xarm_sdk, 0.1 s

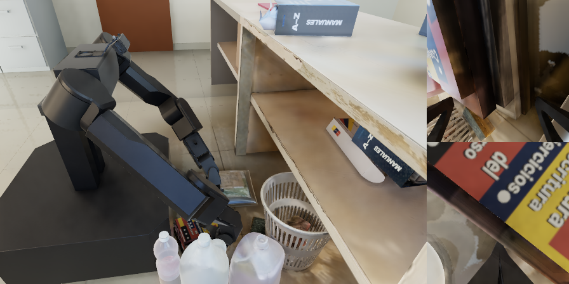R 340 -227 -352, -36 29 -89, 60 80 2, 0. L 384 -63 -335, 5 -67 -74, -7 74 -67, 99. Camera 252 -850 573, 12 82 -56, 99 -14 0
right.set_servo_cartesian([340.0, -226.6, -352.3, 178.7, -27.3, 143.7])
right.set_gripper_position(0)
left.set_servo_cartesian([384.3, -62.9, -335.4, -138.1, -0.2, -175.2])
left.set_gripper_position(845)

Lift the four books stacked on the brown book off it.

right.set_servo_cartesian([337.6, -231.2, -368.0, 180.4, -26.8, 143.9])
left.set_servo_cartesian([384.3, -62.8, -335.5, -138.1, -0.2, -175.1])
left.set_gripper_position(850)
